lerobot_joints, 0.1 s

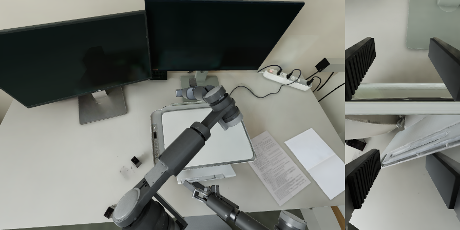R joints -67 96 23 -84 -6 47 87, 426 186 53, 58 60 -55, 9 -72 -69, 48. L joints -142 -97 143 -56 -5 72 -55, 806 180 184, 62 5 -78, 8 -100 0, 56. Camera 364 306 770, 48 -8 -87, -6 -100 6
{"right_j1.pos": -66.5, "right_j2.pos": 96.0, "right_j3.pos": 23.0, "right_j4.pos": -84.4, "right_j5.pos": -6.0, "right_j6.pos": 47.1, "right_j7.pos": 86.6, "right_grip.pos": 64, "left_j1.pos": -141.8, "left_j2.pos": -97.1, "left_j3.pos": 143.4, "left_j4.pos": -56.1, "left_j5.pos": -5.5, "left_j6.pos": 72.2, "left_j7.pos": -55.1, "left_grip.pos": 75}

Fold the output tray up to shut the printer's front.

{"right_j1.pos": -62.5, "right_j2.pos": 94.9, "right_j3.pos": 19.6, "right_j4.pos": -84.3, "right_j5.pos": -3.7, "right_j6.pos": 46.7, "right_j7.pos": 81.3, "right_grip.pos": 65, "left_j1.pos": -141.8, "left_j2.pos": -97.1, "left_j3.pos": 143.4, "left_j4.pos": -56.1, "left_j5.pos": -5.5, "left_j6.pos": 72.2, "left_j7.pos": -55.1, "left_grip.pos": 79}
